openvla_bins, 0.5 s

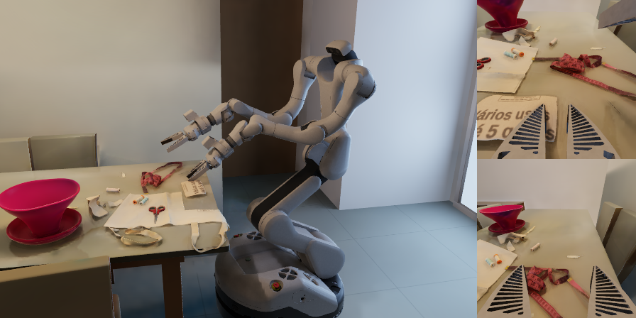R -350 -62 2110, -84 51 -18, -36 -29 88, 119. L -225 87 2051, -75 66 4, -25 -34 91, 41. Base. Camera 813, 0 -94 -34

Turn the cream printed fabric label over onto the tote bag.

128 128 128 128 128 128 253 127 134 126 126 127 128 88 128 128 128
